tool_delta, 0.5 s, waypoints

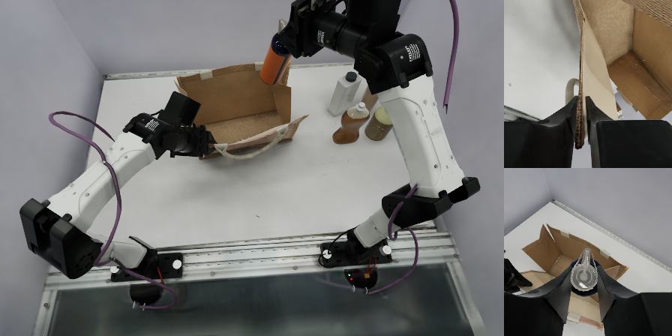R 71 389 521, -65 22 73, 74 -1 67, 31. L -118 671 419, 17 88 44, 8 -46 89, 7. Camera 866, 0 89 46, 100 1 0

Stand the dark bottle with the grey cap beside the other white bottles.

R456639324420498519469 L500500500500500500493
